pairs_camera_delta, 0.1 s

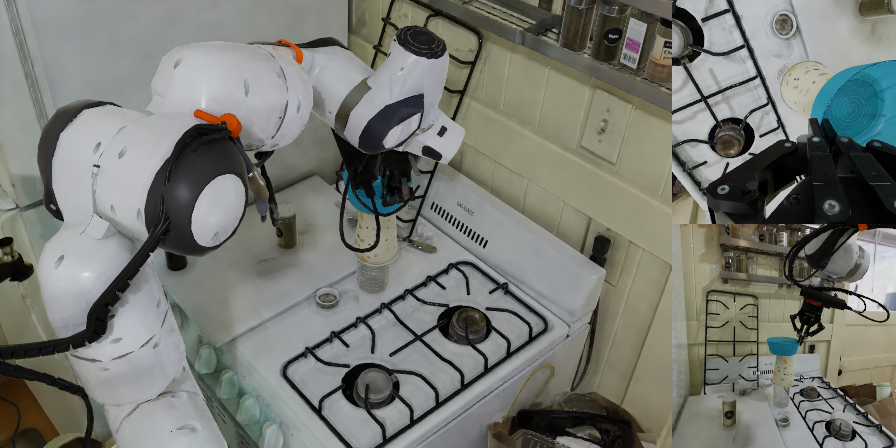R 87 -42 1291, -7 57 82, -28 -80 53, 4. Camera 1084, 0 -76 -65

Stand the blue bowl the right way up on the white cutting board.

position x=-2 y=-23 z=-21 rotation rx=-0.3 ry=+0.0 rz=+0.7 grip=-4
